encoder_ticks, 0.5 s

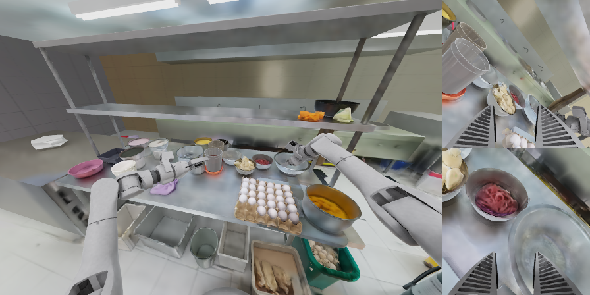R joints -8 -46 -26 -80 -1 -56 42, 759 -426 141, 66 0 -75, 44 -82 38, 55. L joints 42 8 -25 -112 -69 78 -4, 617 125 248, 70 -69 -19, -33 -54 77, 60. Base. Camera 45 24 631, 89 0 -46, 0 -100 0
1961,1529,1751,1140,2033,1408,2524,55,2521,2141,1761,772,1263,2937,2001,60,0,0,2048

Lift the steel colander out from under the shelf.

1965,1539,1748,1154,2031,1418,2520,54,2521,2141,1761,772,1263,2937,2001,60,0,0,2048
